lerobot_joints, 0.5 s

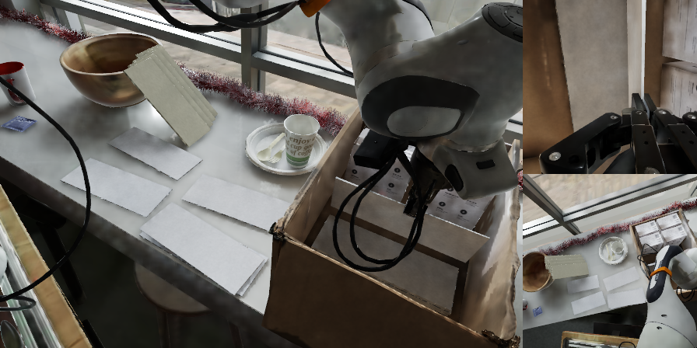R joints -43 42 6 -85 10 134 31, 603 -433 161, 20 10 -98, 95 23 21, 5. Camera 134 -542 603, 52 53 -68, 73 -69 2
{"j1.pos": -43.4, "j2.pos": 42.3, "j3.pos": 6.2, "j4.pos": -85.5, "j5.pos": 10.3, "j6.pos": 134.4, "j7.pos": 31.4, "grip.pos": 5}

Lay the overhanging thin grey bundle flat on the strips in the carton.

{"j1.pos": -43.7, "j2.pos": 44.0, "j3.pos": 6.7, "j4.pos": -87.2, "j5.pos": 11.7, "j6.pos": 139.4, "j7.pos": 29.9, "grip.pos": 0}
